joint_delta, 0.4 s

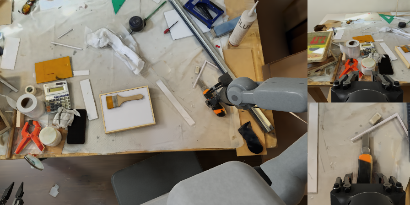R joints 86 30 -154 123 125 -24 22, 362 -330 18, 23 6 -97, 21 -98 -1, 54. L joints 149 -49 -118 -122 -62 25 42, 295 455 237, 76 -30 -57, -37 -93 0, 30. Camera 127 41 1193, 26 -11 -96, -38 -93 0

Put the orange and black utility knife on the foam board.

R489500506497498504503446 L500500500500500500500499
